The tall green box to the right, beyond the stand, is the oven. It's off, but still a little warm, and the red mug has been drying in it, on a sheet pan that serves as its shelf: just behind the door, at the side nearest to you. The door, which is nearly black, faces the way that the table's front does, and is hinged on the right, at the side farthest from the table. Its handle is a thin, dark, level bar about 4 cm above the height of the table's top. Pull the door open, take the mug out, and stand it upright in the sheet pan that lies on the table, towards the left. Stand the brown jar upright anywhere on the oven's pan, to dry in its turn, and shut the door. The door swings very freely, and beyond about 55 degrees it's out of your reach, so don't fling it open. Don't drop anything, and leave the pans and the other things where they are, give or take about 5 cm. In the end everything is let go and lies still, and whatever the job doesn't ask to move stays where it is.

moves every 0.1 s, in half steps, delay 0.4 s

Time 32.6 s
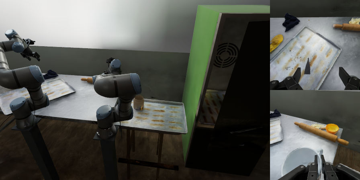C531 R443662593472562573594505532011 L271634606507587548599500486088

R275518653502474500490
R312518621502478500490
R269540629500476500490
R326534594500482500490
R276558603500478500490
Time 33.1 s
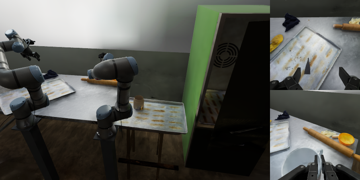C531 R417659616462562569590506544011 L271634606507587548599500486088

R230584603500474500490
R274574581500478500490
R234602574500474502490
R304580550500480502490
R265608541500478502490
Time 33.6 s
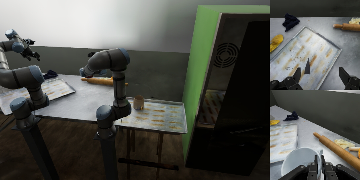C531 R386664634455562564584505554011 L271634606507587548599500486088

R238636530500476500490
R283614520502480500490
R266636505502478500490
R264648489502478500490
R316618486500482500490
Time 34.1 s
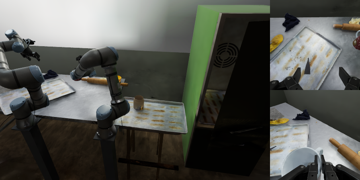C531 R350678644447562558576506564011 L271634606507587548599500486088

R315626477500482500490
R333622471500484500490
R348616467500486502490
R381594473500488502490
R420564481500492502490
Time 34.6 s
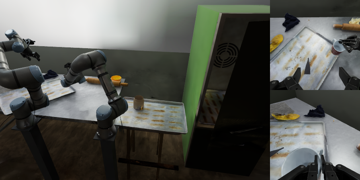C531 R316698645441562551569505573011 L271634606507587548599500486088

R453538488
R475520494
R488510499
R494506501
hold
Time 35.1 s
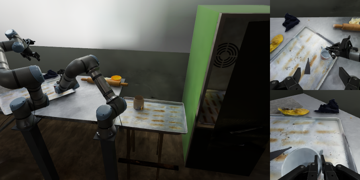C531 R295713641437562547564506577011 L271634606507587548599500486088

hold
hold
hold
hold
R502502500
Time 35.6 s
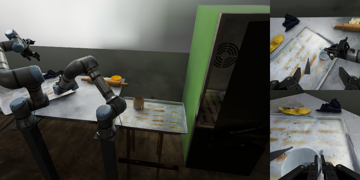C531 R293715640437562547563506578011 L271634606507587548599500486088

R502504500
R502506500
R502508500
R502510500
R502510500
R502510500
R502510500
R502510500
R502512500
R502512500
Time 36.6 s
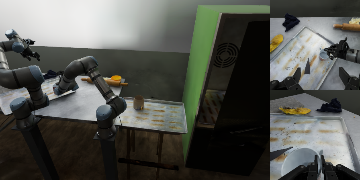C531 R293716640437562547563506578011 L271634606507587548599500486088

R504514500
R500500500
hold
hold
hold
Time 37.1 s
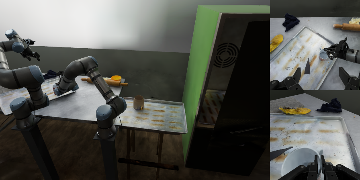C531 R293717640436561547563506578011 L271634606507587548599500486088

hold
R502498500500500500523
R502498500500500500523
R502498500500500500523
R502498500500500500523
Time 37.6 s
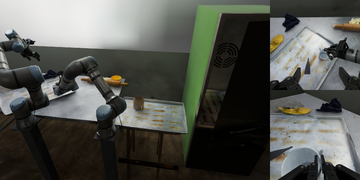C531 R293717640436561547563506578011 L271634606507587548599500486088

R502498500500500500520
hold
hold
hold
hold
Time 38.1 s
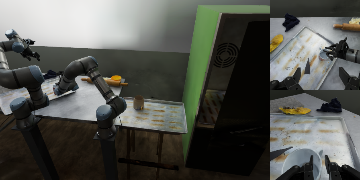C531 R293716640436561547563506578032 L271634606507587548599500486088

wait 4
R498454500
R498406500
R539382490502514500500
R581372481502528500500
R622378471502540498500
R645386461502548498500
R618416469500538498500
R626418467500540498500
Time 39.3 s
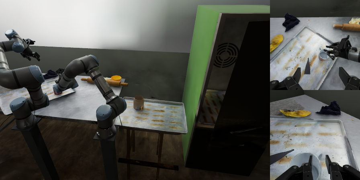C531 R294708640437561548564506577034 L271634606507587548599500486088

R631418466500544498500
R645410463500548496500
R657402460502552496500
R624422467502540498500
R586446476502528498500
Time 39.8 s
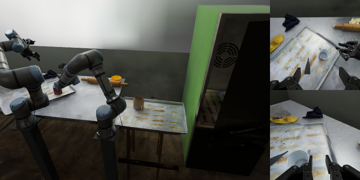C531 R311693636448562559577504563034 L271634606507587548599500486088

R549470486500516500500
R523486492500508500500
R510494495
R504498496
hold
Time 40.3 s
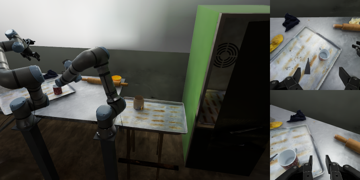C531 R332680631465562570590503543034 L271634606507587548599500486088

hold
hold
hold
hold
hold
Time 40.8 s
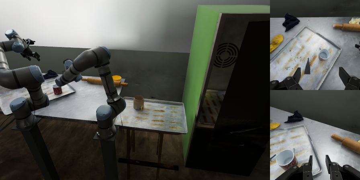C531 R335679631467562571592503540034 L271634606507587548599500486088

R507504505
R532512519500502498500
R574524540498506498500
R626540563498508496500
R682556582496512496500
R737570595493516495500
R700558576496512496500
R738564573494516497500
R777572565494518497500
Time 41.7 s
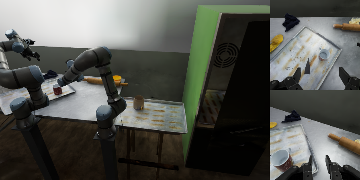C531 R339680633468563571592503539034 L271634606507587548599500486088

R729558548496514498500
R774568537496516498500
R707550522498512498500
R758560509496516498500
R697544502498512498500
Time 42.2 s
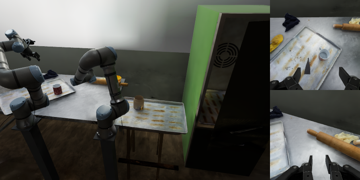C531 R376690647475565571595502532034 L271634606507587548599500486088

R756556485498516498500
R697542484498512500500
R754552461498516500500
R696540464498512500500
R745548438500516500500
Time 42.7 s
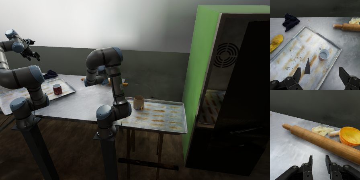C531 R408698650480567572597501525034 L271634606507587548599500486088

R781552404500520500500
R731542415502516500500
R755544385502518500500
R683532409502514500500
R702534379504516500500
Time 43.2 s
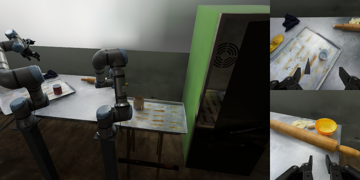C531 R445706645486567573598502517034 L271634606507587548599500486088

R712532352504518500500
R670526376504514500500
R674524354506516499500
R665522343506518499500
R661520329508518499500
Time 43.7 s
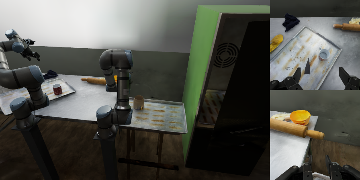C531 R480712630492567574600501509034 L271634606507587548599500486088

R647518326508518499500
R622514340508516497500
R594510365506514497500
R565506400504510498500
R540504434502506498500
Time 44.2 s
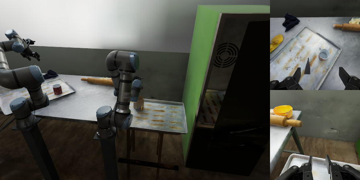C531 R506715608499564577600501500034 L271634606507587548599500486088

R523502462
R512502479
R507500489
R503500494
hold
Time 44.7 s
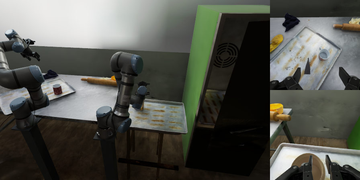C531 R520717590505562578600500494034 L271634606507587548599500486088

hold
hold
hold
hold
R501510506
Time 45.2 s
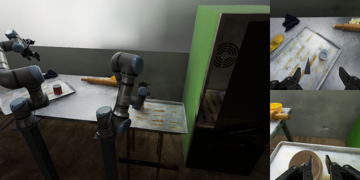C531 R521717588505562578600500494034 L271634606507587548599500486088

R501522508
R501534512
R501542514
R501548514
R499550514
R499550514
R499546512
R501540512
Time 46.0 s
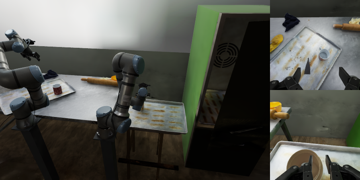C531 R521720588505562578600500493034 L271634606507587548599500486088

R501534510
R501524508500500502466
R501516506500500502466
R500510504500500502466
R498506502
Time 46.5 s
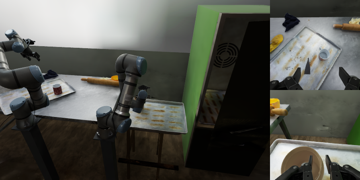C531 R521727590505562578600500493034 L271634606507587548599500486088

R498504500500500500475
R498504500500500500488
R500502500500500500490
R500502500500500500490
R500502500500500500490
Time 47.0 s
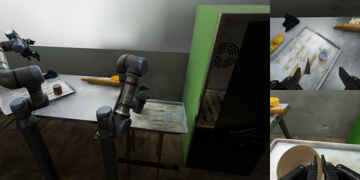C531 R521729591505562579600500493012 L271634606507587548599500486088

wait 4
R502464500
R506430499
R529406467500508498490
R552394435500516498490
R574392405500522498490
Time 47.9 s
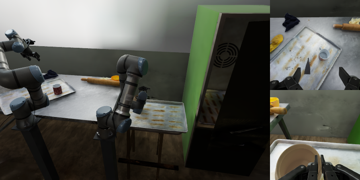C531 R521729591505562579600500493010 L271634606507587548599500486088

R586396384498528496490
R593396375498530496490
R571422401498524496490
R573422399498524496490
R575420397500524498490
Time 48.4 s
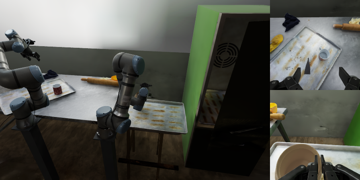C531 R525718587508562578599500490010 L271634606507587548599500486088

R584414386500528496490
R593406377500530496490
R572424405500524496490
R576422403500524496490
R577418401500524498490
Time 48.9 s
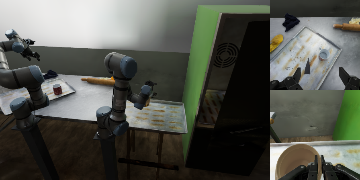C531 R538705571520563575597498476010 L271634606507587548599500486088

R588410390498526496490
R598402383498528496490
R576422407498522498490
R580420404500524496490
R584418404500524496490
